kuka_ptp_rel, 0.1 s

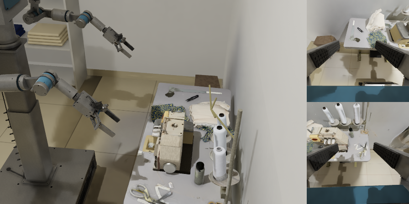R joints 112 -76 -86 -77 17 54 -8, 632 -412 342, 73 -1 -68, -2 -100 0, 92. L joints -80 -89 104 -101 16 45 -20, 568 393 288, 74 0 -68, 0 -100 1, 93. Torso joints 359. Base. Camera 924 -1621 1335, -9 82 -57, 99 11 0

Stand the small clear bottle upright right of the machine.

SET_base({forward 4.8, left 1.0, turn_left 0.07})
